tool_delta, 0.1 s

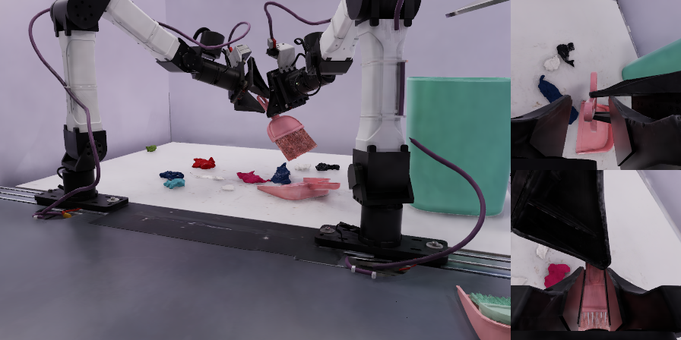R 47 102 1109, -64 34 69, 68 -18 71, 22. L 27 82 1135, 88 31 36, 47 -65 -60, 46. Camera 280, 0 23 97, 100 0 0

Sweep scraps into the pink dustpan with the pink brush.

R500500500500500500478 L501500500500501500500
